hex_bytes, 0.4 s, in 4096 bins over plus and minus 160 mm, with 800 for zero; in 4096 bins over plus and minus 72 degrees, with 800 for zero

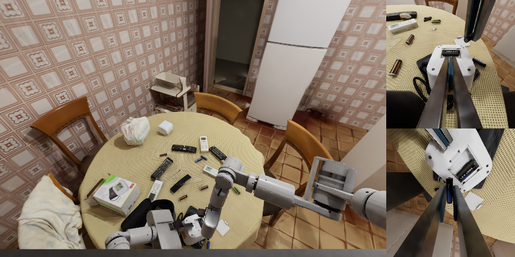R 59 786 248, -12 99 -11, 35 15 92, 9. L -17 802 261, 72 60 33, 41 0 -91, 0. Base. Camera 879, 0 66 75, 100 0 0

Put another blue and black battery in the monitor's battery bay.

9429436C48498519BCFA1800800800800800800FFF800800800
